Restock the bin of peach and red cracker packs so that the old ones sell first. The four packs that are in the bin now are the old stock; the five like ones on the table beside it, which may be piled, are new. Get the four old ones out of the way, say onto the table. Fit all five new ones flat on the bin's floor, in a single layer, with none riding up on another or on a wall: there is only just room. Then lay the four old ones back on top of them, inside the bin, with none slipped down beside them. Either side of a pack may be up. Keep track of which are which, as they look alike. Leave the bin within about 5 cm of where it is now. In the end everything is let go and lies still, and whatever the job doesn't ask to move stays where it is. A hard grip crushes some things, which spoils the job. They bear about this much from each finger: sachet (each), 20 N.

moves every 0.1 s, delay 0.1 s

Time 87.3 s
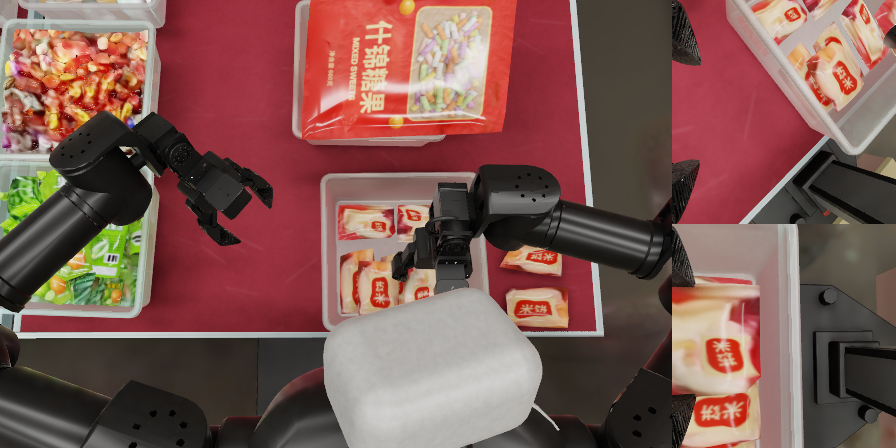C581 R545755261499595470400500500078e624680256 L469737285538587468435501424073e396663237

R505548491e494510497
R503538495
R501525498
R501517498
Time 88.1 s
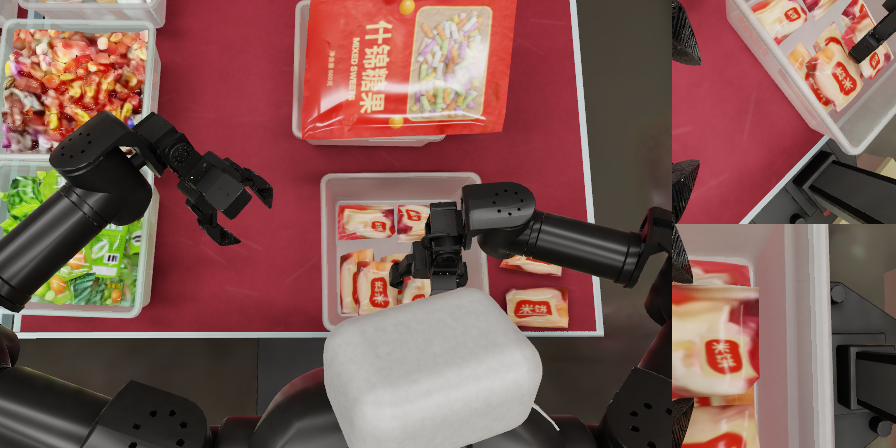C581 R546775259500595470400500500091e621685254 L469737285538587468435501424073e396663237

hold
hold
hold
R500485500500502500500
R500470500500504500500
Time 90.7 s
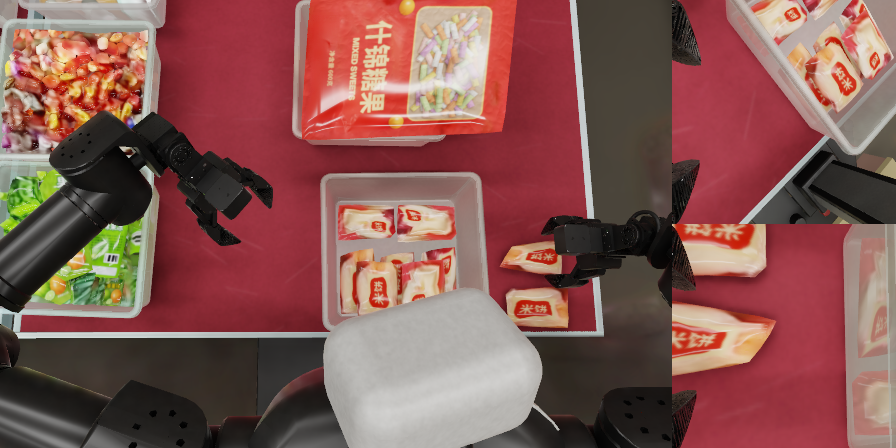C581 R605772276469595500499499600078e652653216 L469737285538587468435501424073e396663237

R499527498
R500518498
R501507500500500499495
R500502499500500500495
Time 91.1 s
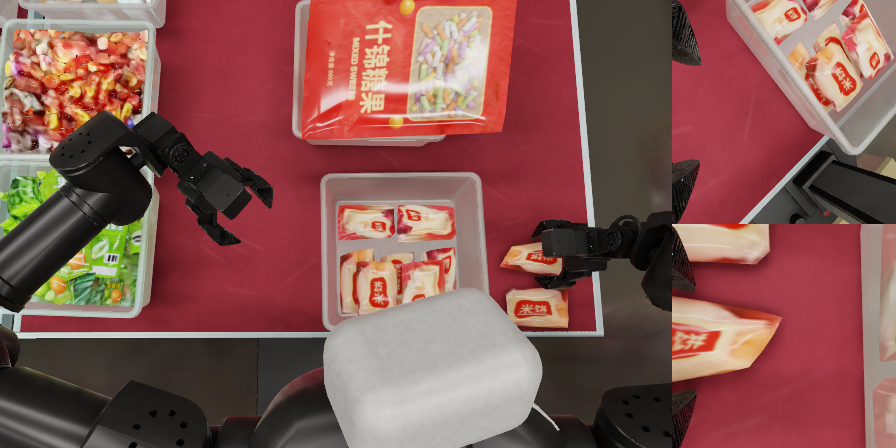C581 R605782276469595500499500600077e651659220 L469737285538587468435501424073e396663237

R500499500500500500490
R501499500500500500490
R501498500500500500490
R501498500500500500490
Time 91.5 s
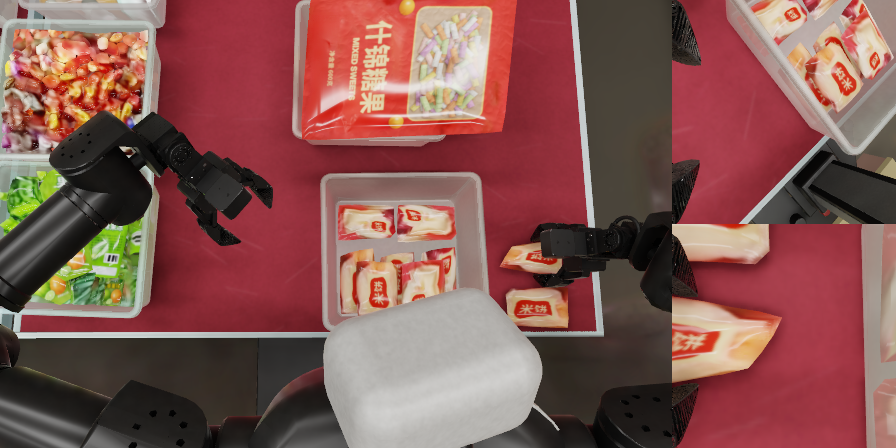C581 R604782276469595500499500600067e651659220 L469737285538587468435501424073e396663237

R500498500500500500490
R500499500500500500490
R500499500500500500490
R500499501500500500490
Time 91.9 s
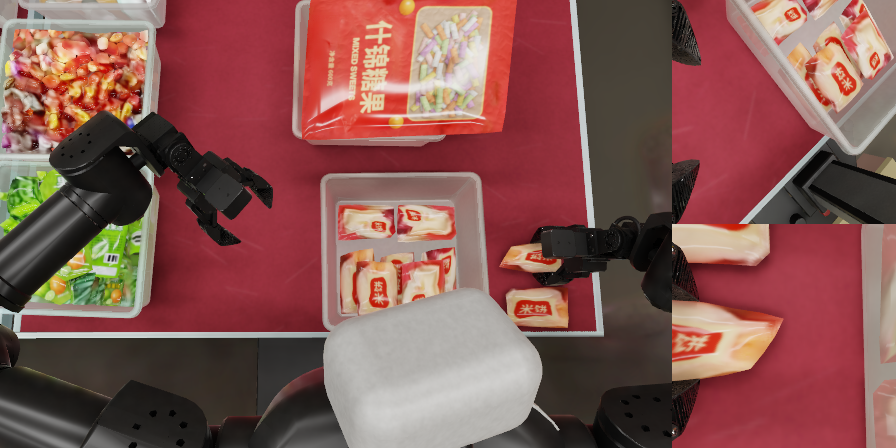C581 R604782276469595500499500600058e651659220 L469737285538587468435501424073e396663237

R500499501500500500490
R500499500500500500495
R500500500500500500495
R500500501500500500495
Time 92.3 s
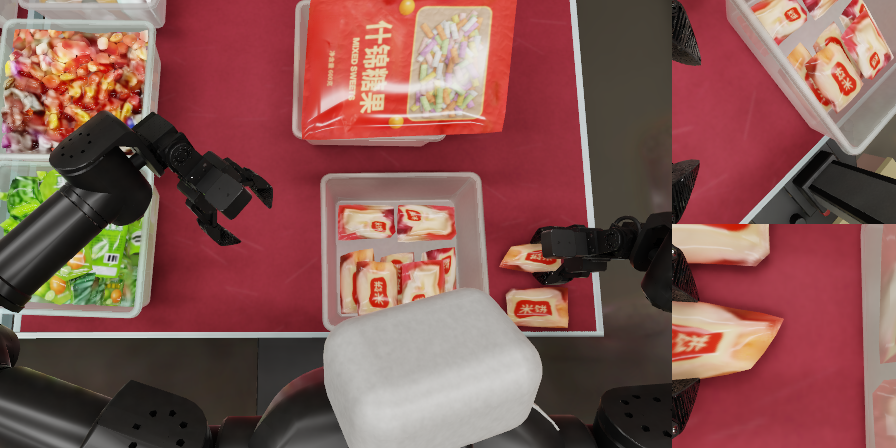C581 R604781276469595500499500600057e651658220 L469737285538587468435501424073e396663237

R500487501500499500505
R500474500500497500500
R496455502501488500500
R491443503501479500500
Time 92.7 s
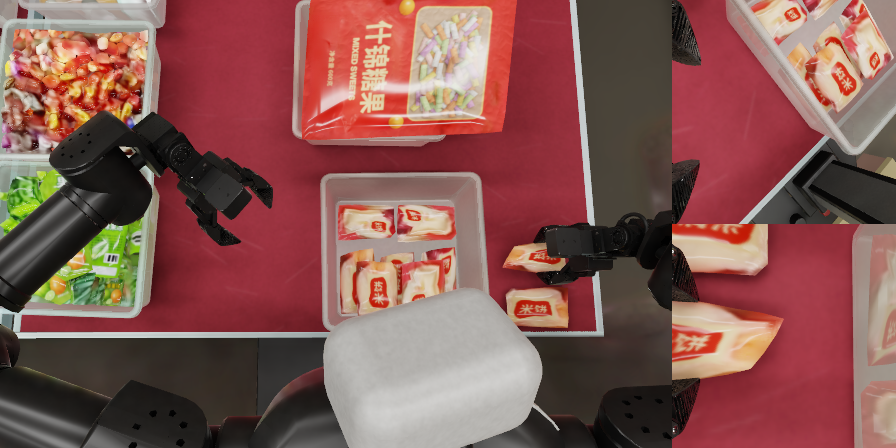C581 R604774275469595497494501600057e651655218 L469737285538587468435501424073e396663237

R477440509502473500500
R466444511502469500500
R450456514502466501500
R443467516502465501500
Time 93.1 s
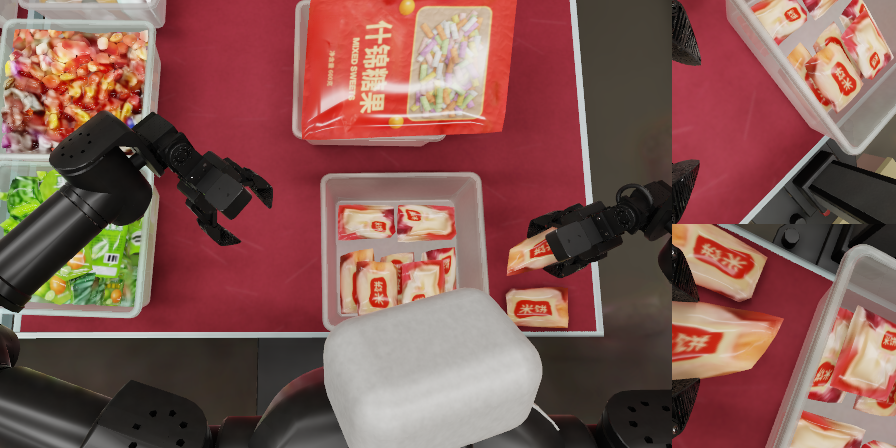C581 R594752276473595485455501589057e651653220 L469737285538587468435501424073e396663237

R435480515501463501500
R434488516501463501500e468548558
R432495515501464501500e457547561
R431499515501465502500
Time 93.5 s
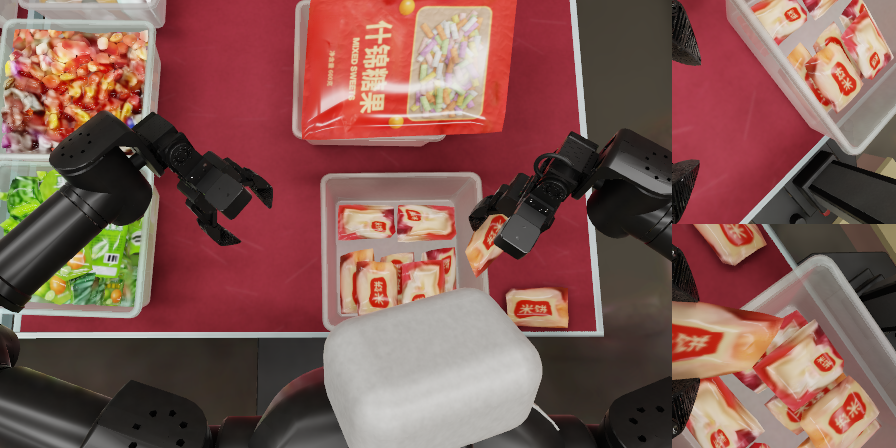C581 R568744280485595473415501553057e640667241 L469737285538587468435501424073e396663237

R433501514500466501500
R434502515500468500500
R439503513500473500500
R444504512501477500500e437494541
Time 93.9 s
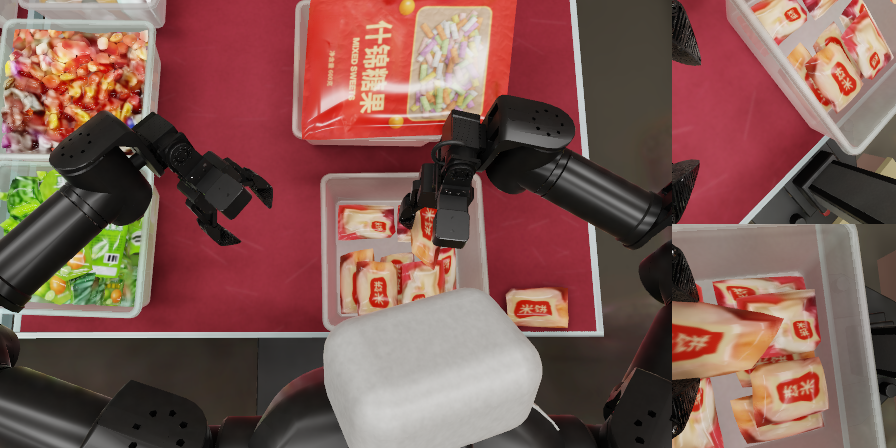C581 R541744285497595469400500507057e615678263 L469737285538587468435501424073e396663237

R461507509500484499500e454487529
R476508507500490499500
R491507504500496499500
R497503501
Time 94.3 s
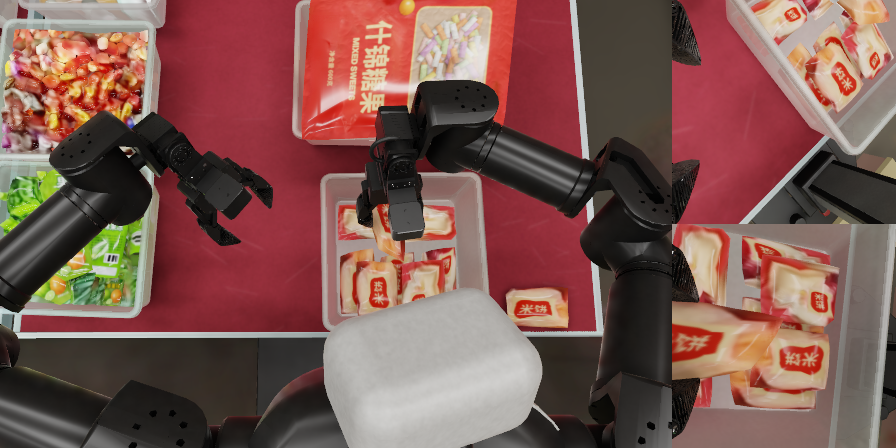C581 R526746287504595469401500487057e597676273 L469737285538587468435501424073e396663237

hold
hold
hold
R498512503
R496523506
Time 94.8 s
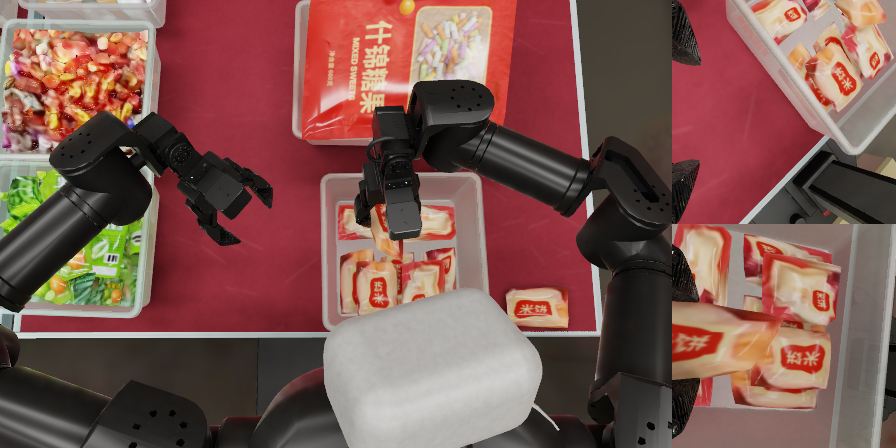C581 R526748288504595469401500486057e595677274 L469737285538587468435501424073e396663237

R496540506
R496552506e476507502
R499548502e479505501
R504538502
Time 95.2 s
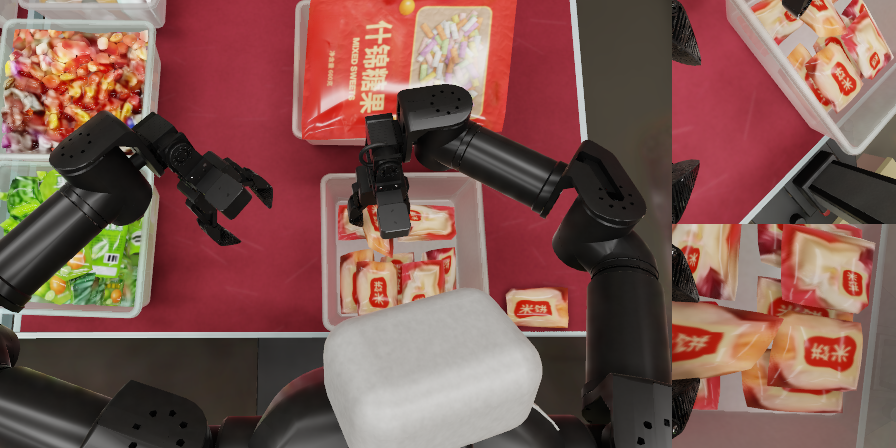C581 R523764291503595469401499486057e588680274 L469737285538587468435501424073e396663237

R502525500
R501517497
R500508499500500500514
R500503499500500500514
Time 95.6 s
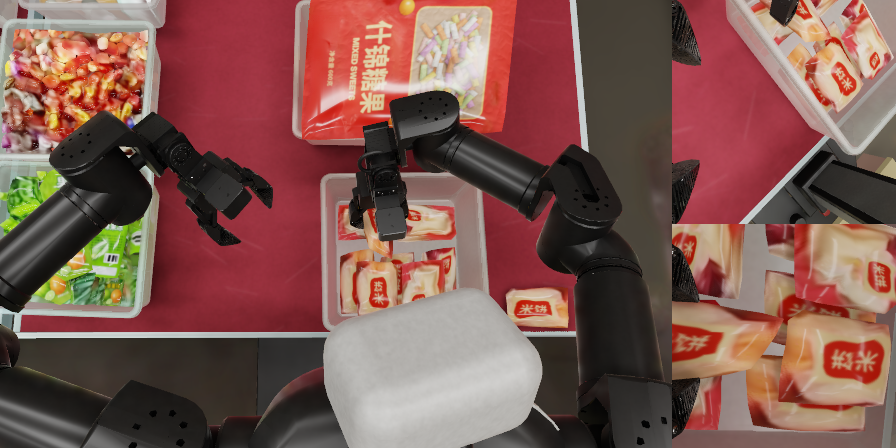C581 R524773291504595470401500486059e583682273 L469737285538587468435501424073e396663237

R499500499500500500510
hold
hold
hold
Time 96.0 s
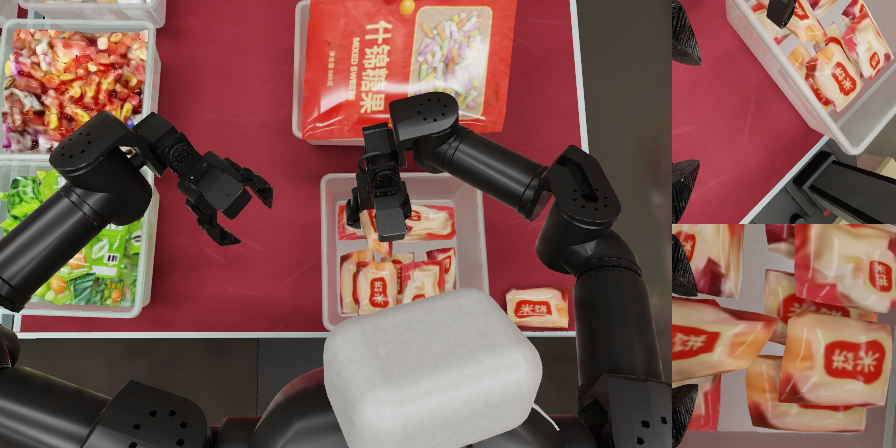C581 R524773291504595470401500486069e584682273 L469737285538587468435501424073e396663237

hold
R501486499500502500500
R502472499
R517458492500512501500
R532450484501521501500
R548456475501526501506
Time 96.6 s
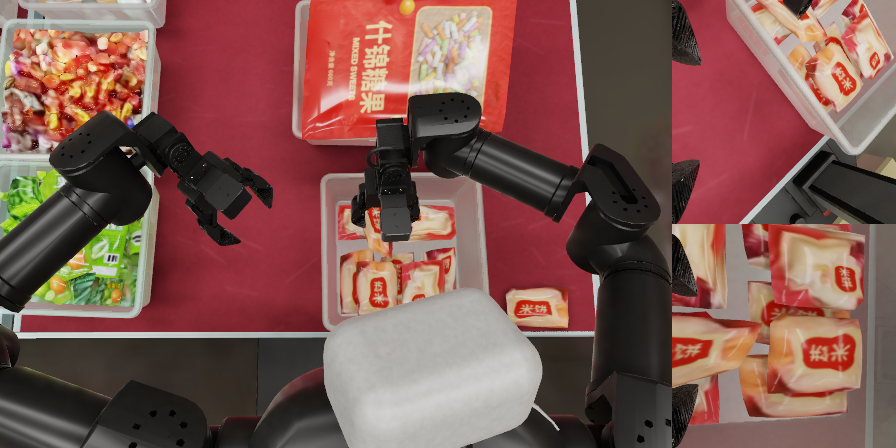C581 R529761289501595469400501500069e598679271 L469737285538587468435501424073e396663237

R551463469500529501506
R558475466500532501508e579476443
R559482466501533501506e571471432
R563491463500535500507
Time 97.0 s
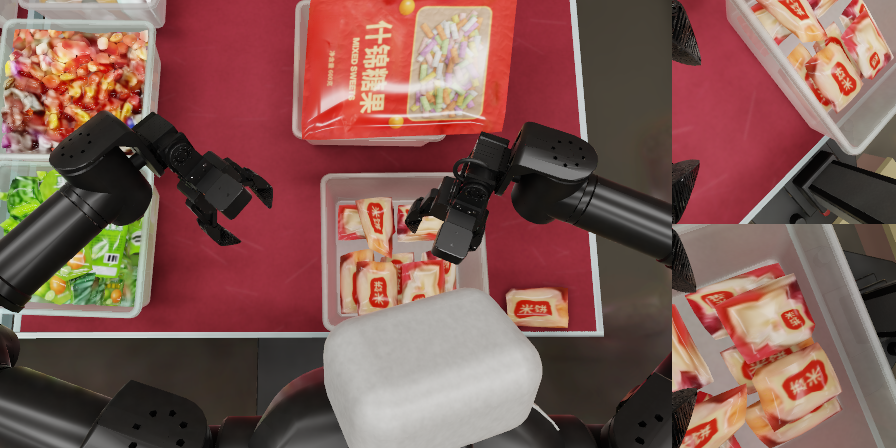C581 R551748278486595473411500545076e631670252 L469737285538587468435501424073e396663237

R562496463500536500505
R563503463499535500506
R563508464499535500505
R563518465499534499506
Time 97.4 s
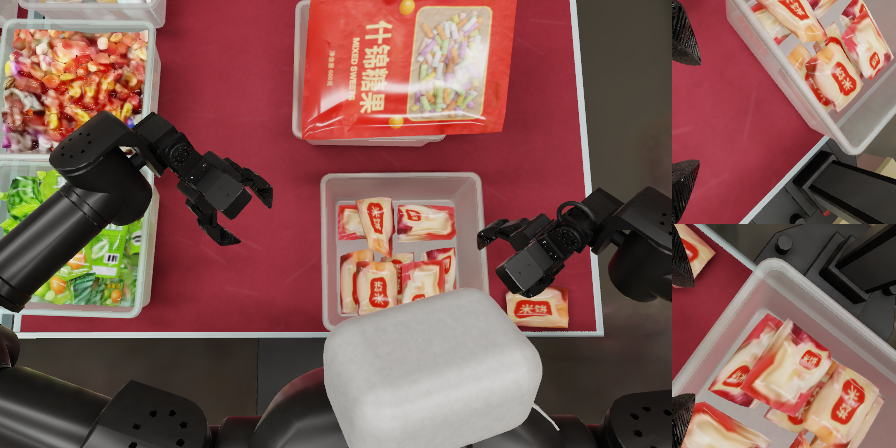C581 R577747265473595484446498584083e651653221 L469737285538587468435501424073e396663237

R561525464498533499505
R552533467498529499505
R546540472498525499500e497482488
R529534479498516500500e499494501
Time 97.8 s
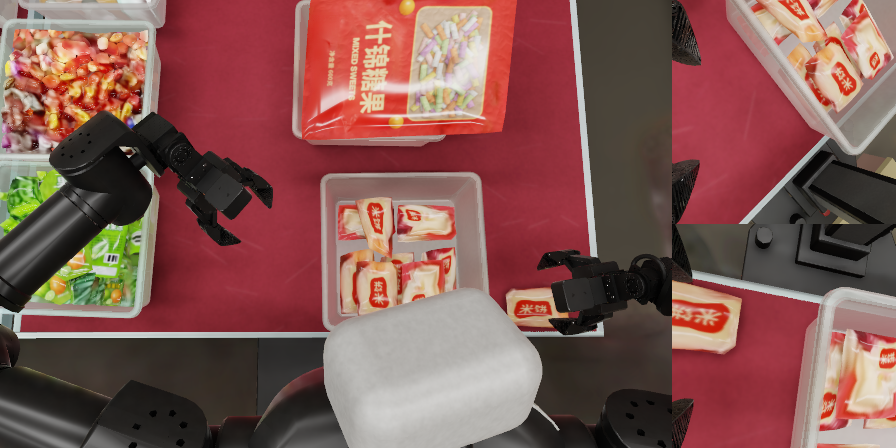C581 R600758255469595498488498599089e652638202 L469737285538587468435501424073e396663237

R521527484498510499500
R507513494499505500500
R502505496
hold
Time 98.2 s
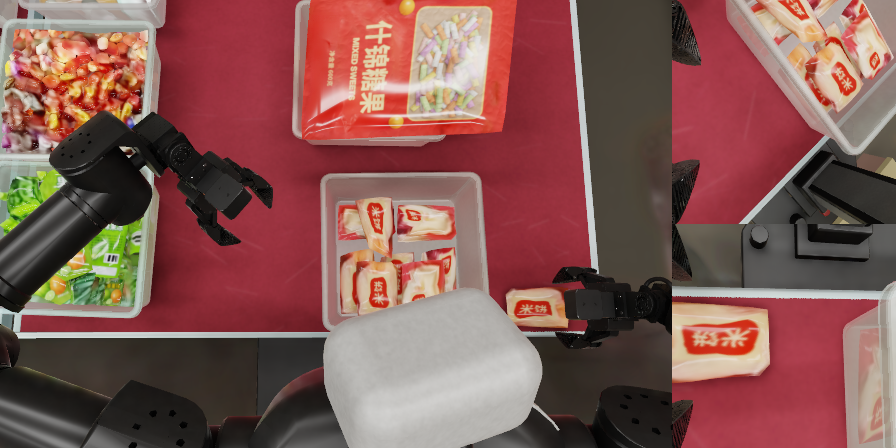C581 R607767250469595500501500600090e652637203 L469737285538587468435501424073e396663237

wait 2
R498512501
R495524502
R494532500
R497535500
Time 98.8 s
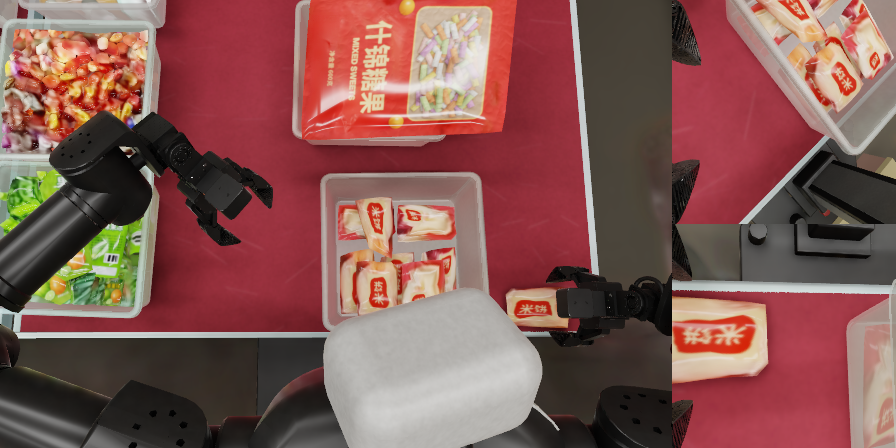C581 R605773251469595501501500600090e653642206 L469737285538587468435501424073e396663237

R499527499
R500517498
R501507499500499500495
R500501500500499500495
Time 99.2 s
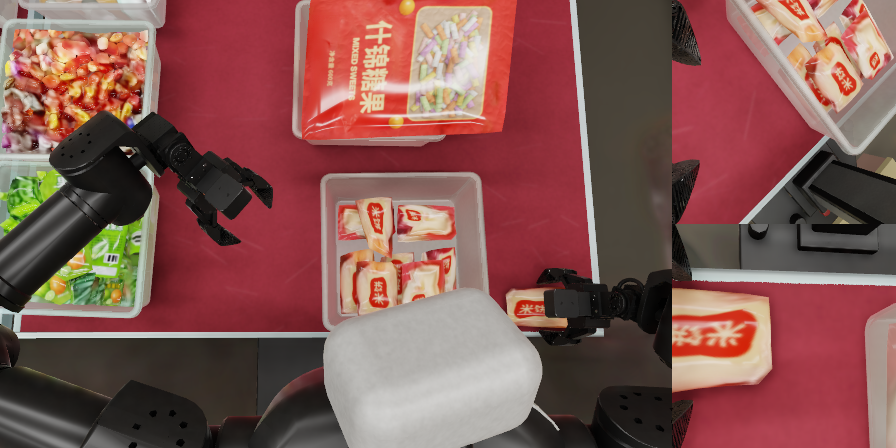C581 R605783251469595500501500600090e653649210 L469737285538587468435501424073e396663237

R500499500500500500490
R500499500500500500490
R500498501500500500490
R500498501501500500490
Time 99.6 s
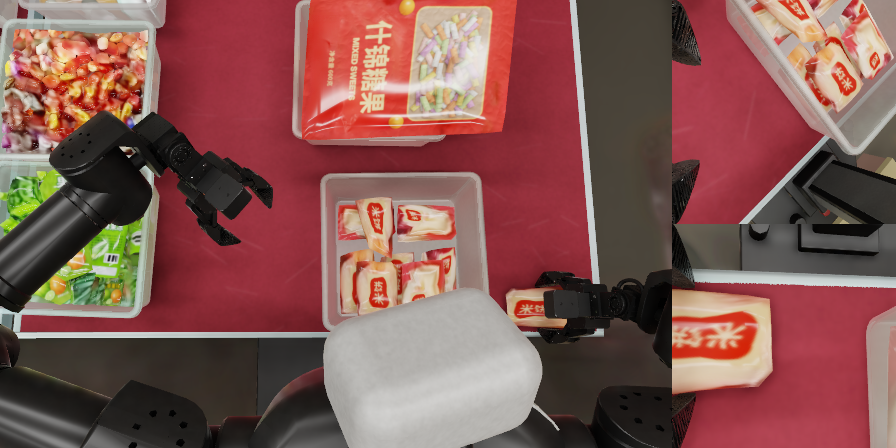C581 R605783250469595500500500600079e653649210 L469737285538587468435501424073e396663237

R500498501501500500490
R500499500500500500490
R500500500500500500490
R500500500500500500490
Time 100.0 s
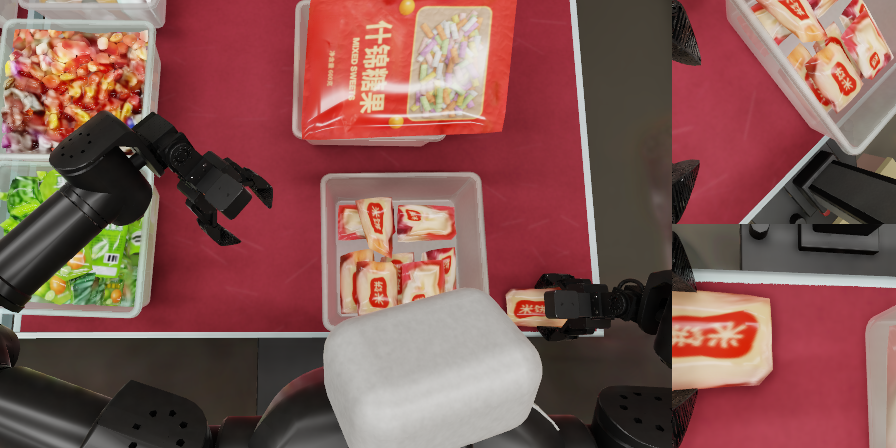C581 R605783251470595500500500600072e653649210 L469737285538587468435501424073e396663237

R499500500500500500490
R500500500500500500495
R499486500500498500495
R499472500500496500495
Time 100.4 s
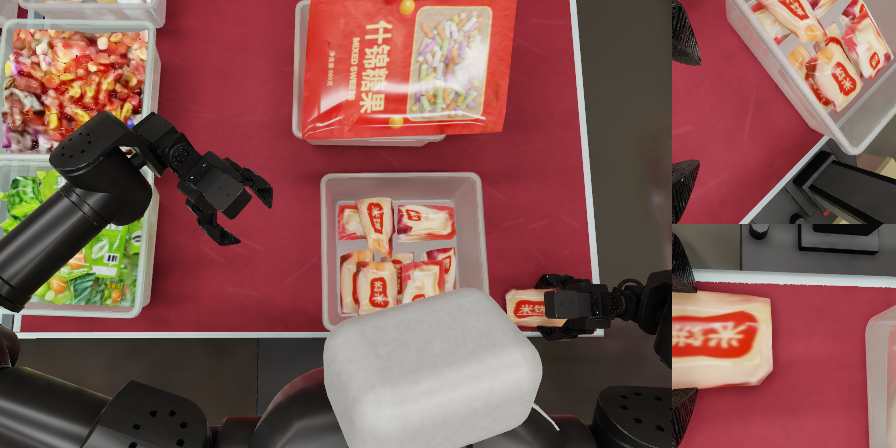C581 R605782250470595500500500600071e653648209 L469737285538587468435501424073e396663237

R496451506501485500505
R491438508501475500500
R478438520502469500500
R467443527502466500500
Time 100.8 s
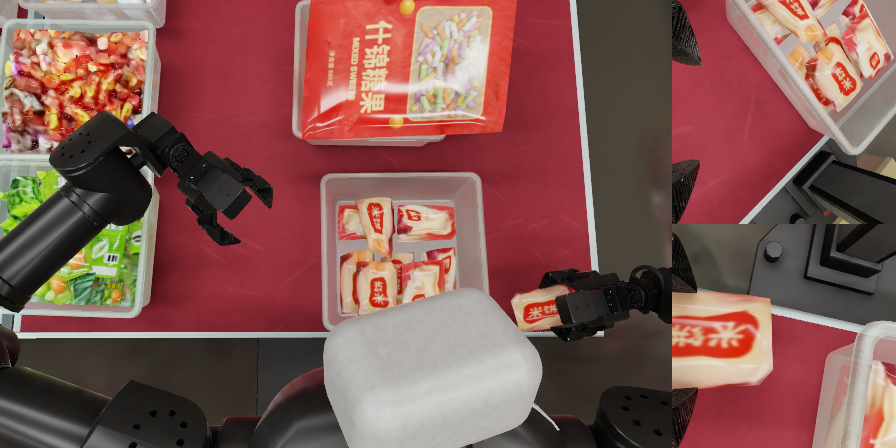C581 R602762250471595490474502596071e653640206 L469737285538587468435501424073e396663237

R453456536502463501500
R447469541502461501500
R440482543502460502500
R439491545503461502500
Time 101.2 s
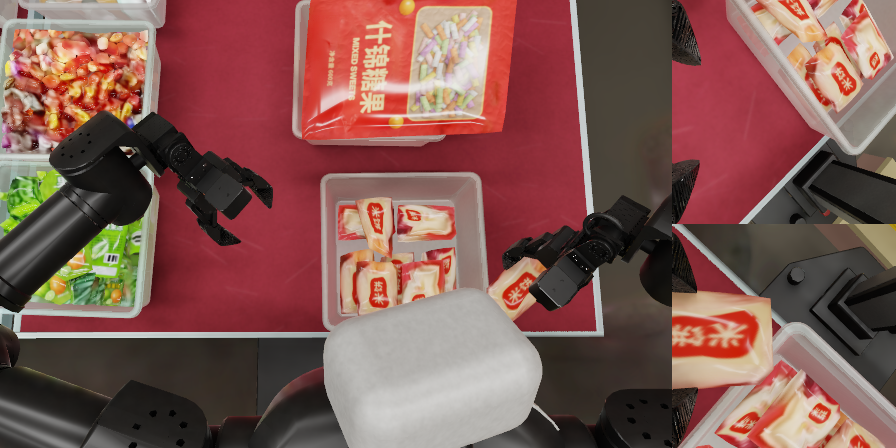C581 R580745264482595474422502562071e648656225 L469737285538587468435501424073e396663237

R437497544502462502500e453566577
R438499543501464501500e439552576
R440502539500470501500
R447503537501474500500
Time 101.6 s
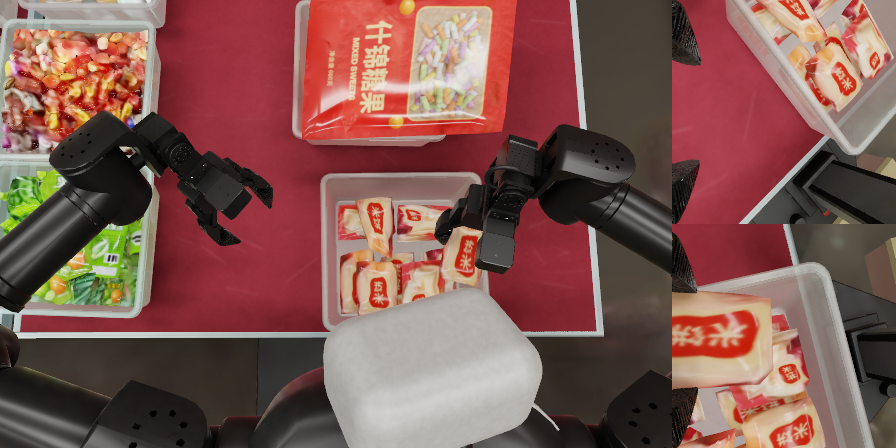C581 R558745277494595469402500519071e631676250 L469737285538587468435501424073e396663237

R462506527500482500500
R474508518500489500500e468492529
R490506508500496499500e487489516
R499501504
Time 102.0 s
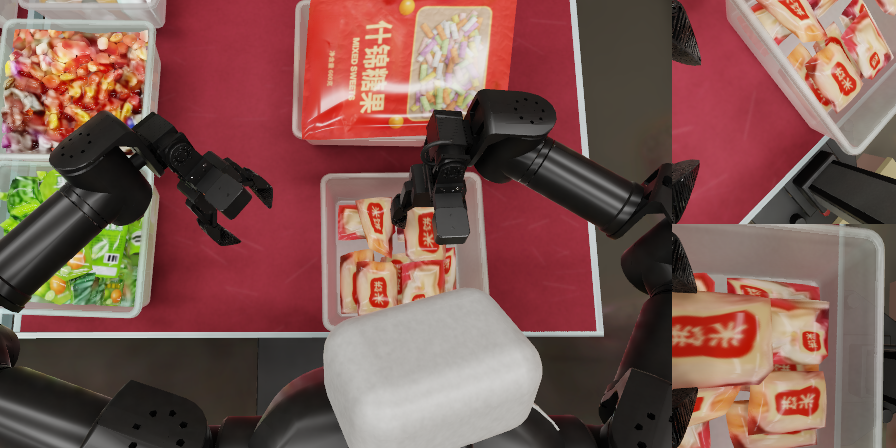C581 R543747286501595469400499495071e612679265 L469737285538587468435501424073e396663237

hold
hold
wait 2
R502511503
R504522506
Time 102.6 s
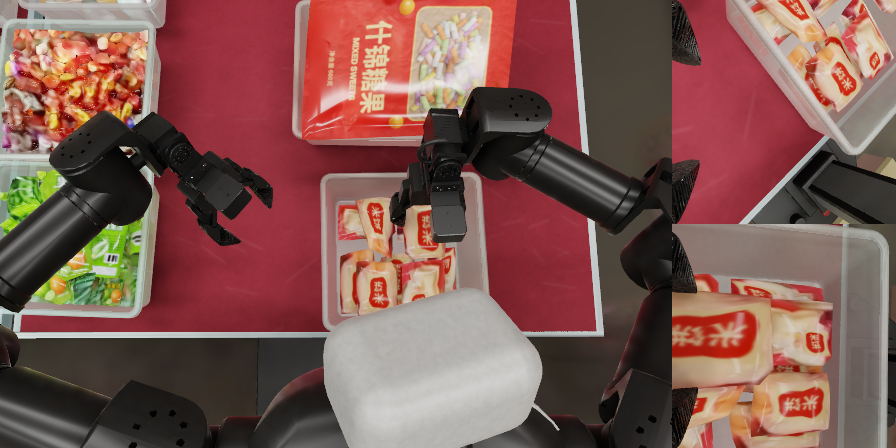C581 R543749288501595470400500495071e610678267 L469737285538587468435501424073e396663237

R507540506
R506552505e486507504
R504549501e486506504
R505538501
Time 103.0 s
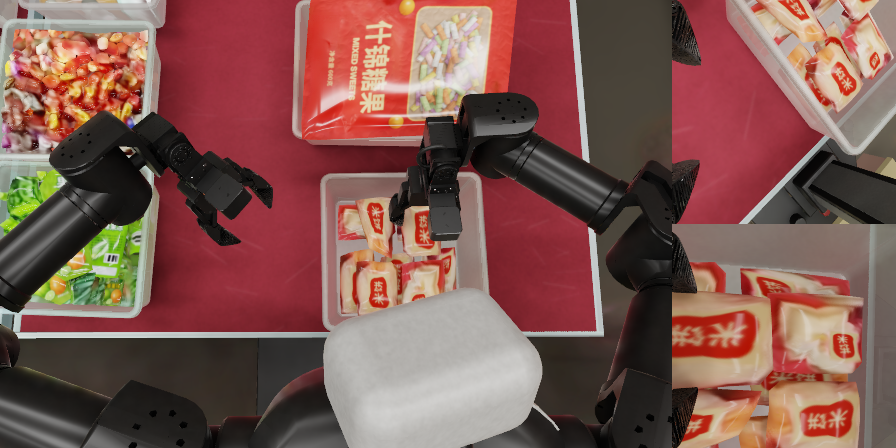C581 R544764290501595470400499495071e607681267 L469737285538587468435501424073e396663237

R502525499
R501517497
R500507499500499500514
R500502499500499500514
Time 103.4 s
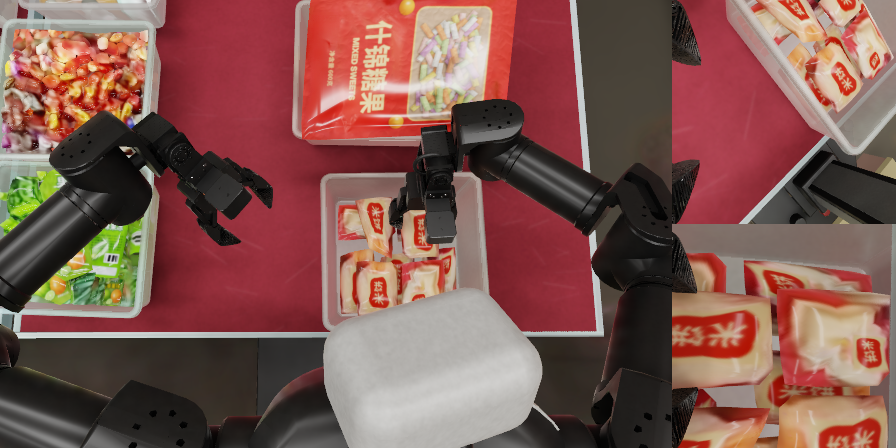C581 R545774290502595469400500495072e603683267 L469737285538587468435501424073e396663237

R500500500500500500511
hold
hold
hold
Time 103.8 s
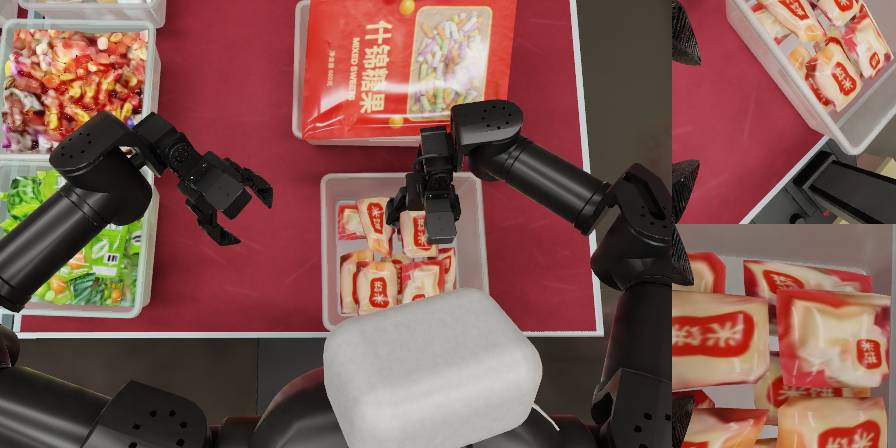C581 R545774290502595469400500495084e604683267 L469737285538587468435501424073e396663237

hold
R500487500
R500475500499501500500
R509456501498509501500
R519444500497517501500
R534443500497522501500
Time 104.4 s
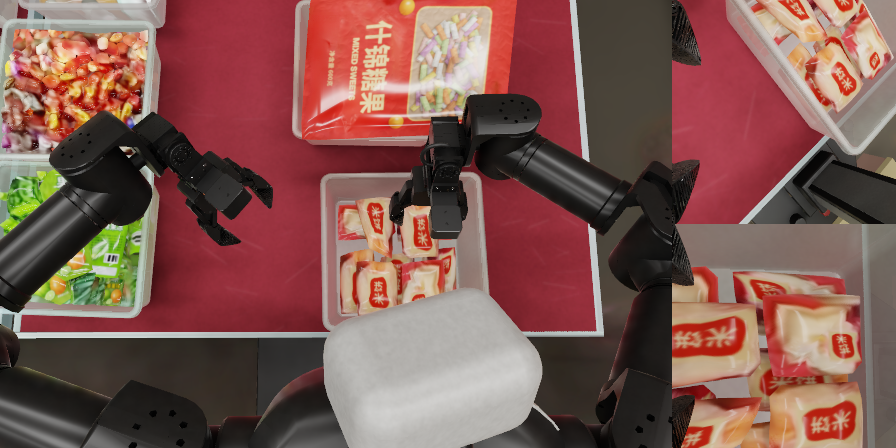C581 R547761289499594466400500505084e611679266 L469737285538587468435501424073e396663237

R540448498496524501500
R552459496495526501500e552467466
R557467496495526503500e548468459
R565479495495527502500
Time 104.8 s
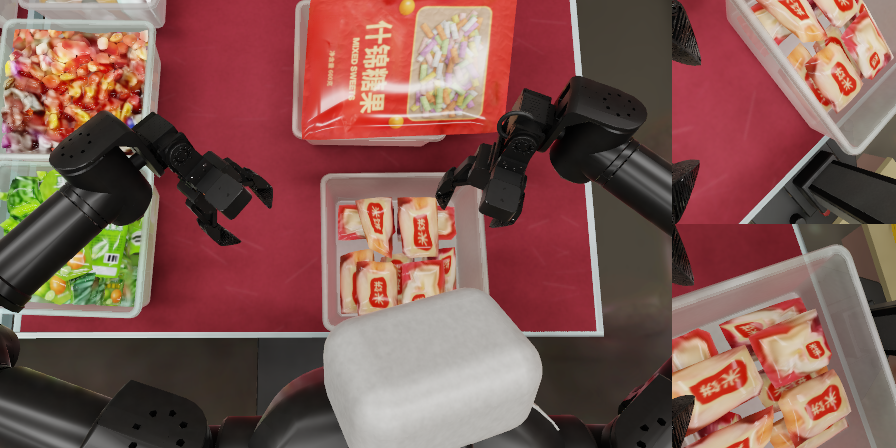C581 R568740288481591462410500545084e633667252 L469737285538587468435501424073e396663237

R566487495496527503500
R563494494496523503500
R559498495497519502500
R542500496498513501500
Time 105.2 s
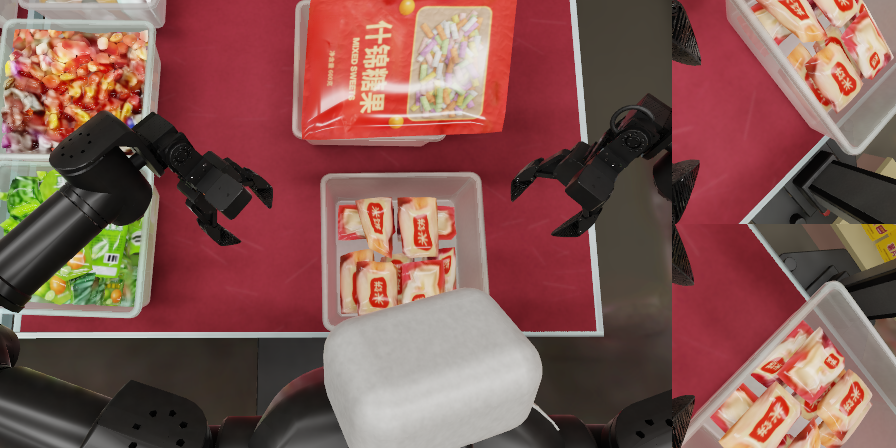C581 R590737287466588466428500569084e645659238 L469737285538587468435501424073e396663237

R530501497499508501500
R513500499500504501500
R505500500
hold
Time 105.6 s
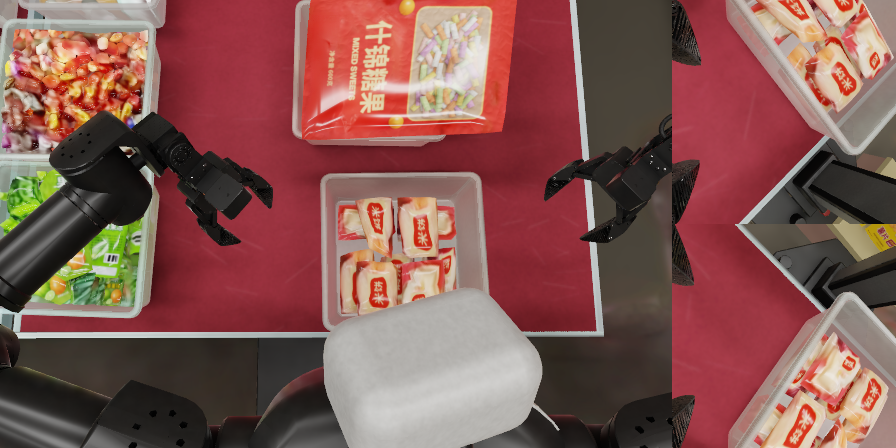C581 R601737287462587468436500577084e648657232 L469737285538587468435501424073e396663237

hold
hold
hold
hold
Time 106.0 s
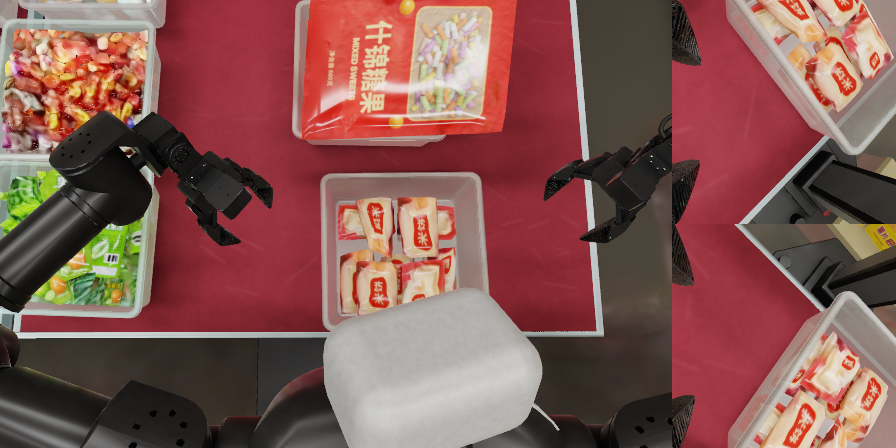C581 R601737287462587468436500577084e648657232 L469737285538587468435501424073e396663237

hold
hold
hold
hold
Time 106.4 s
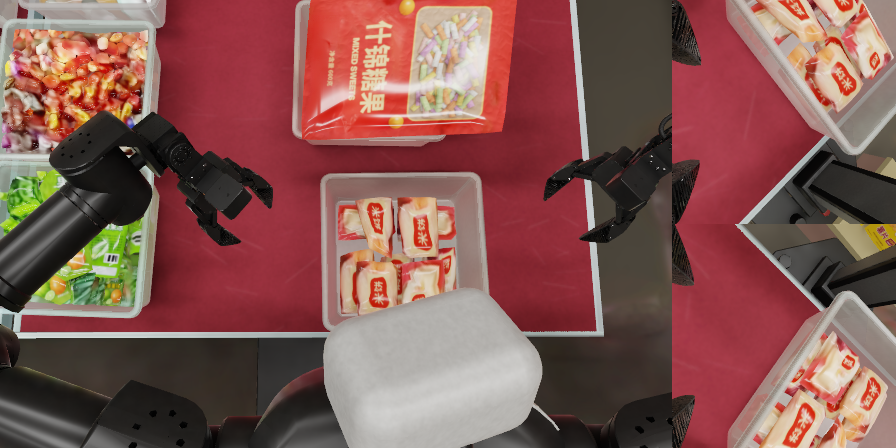C581 R601737287462587468436500577084e648657232 L469737285538587468435501424073e396663237

hold
hold
hold
hold
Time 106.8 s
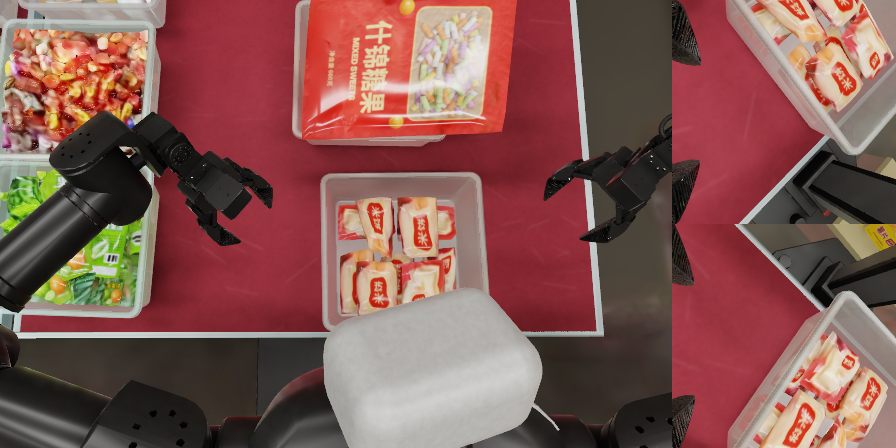C581 R601737287462587468436500577084e648657232 L469737285538587468435501424073e396663237

done
